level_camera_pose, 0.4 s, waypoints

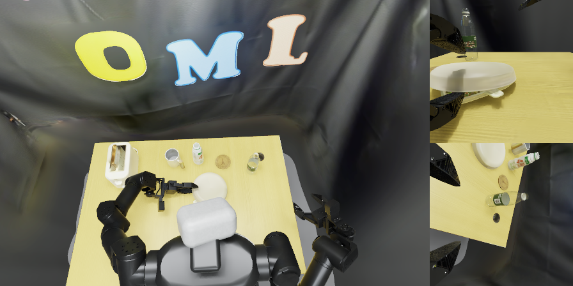R 396 1141 318, -35 56 75, 91 1 42, 92. L -122 1327 422, 93 37 5, -37 93 -2, 66. Camera 1389, -1 88 47, 100 1 0
R599785329465556575591501542092 L470832355593537505463593498066

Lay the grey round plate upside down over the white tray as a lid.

L468832356593537505463593499075
